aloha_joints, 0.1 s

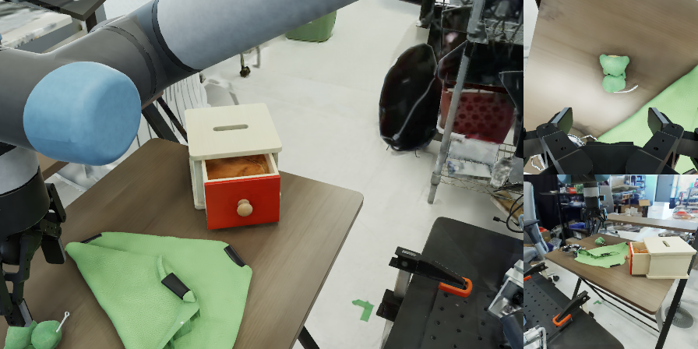R joints -174 -50 81 -120 -90 -20, 691 208 111, -1 0 -100, 44 -90 -1, 85. Camera 279 418 547, 41 -70 -58, -86 -50 0
[-3.037, -0.877, 1.406, -2.093, -1.569, -0.354, 0.99]

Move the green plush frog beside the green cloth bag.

[-3.037, -0.906, 1.420, -2.080, -1.569, -0.354, 1.00]
